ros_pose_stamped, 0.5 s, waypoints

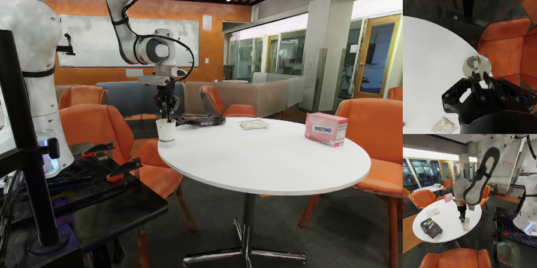R 489 139 126, 0 1 -100, -25 97 1, 30. Camera -80 -704 366, 64 70 -30, 74 -67 0
pose: {position: {x: 0.4893, y: 0.1394, z: 0.1262}, orientation: {x: 0.124, y: -0.992, z: -0.004, w: 0.002}}
gripper: {position: 0.0299}

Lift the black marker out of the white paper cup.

pose: {position: {x: 0.4898, y: 0.1374, z: 0.0918}, orientation: {x: 0.123, y: -0.992, z: -0.002, w: 0.002}}
gripper: {position: 0.0302}
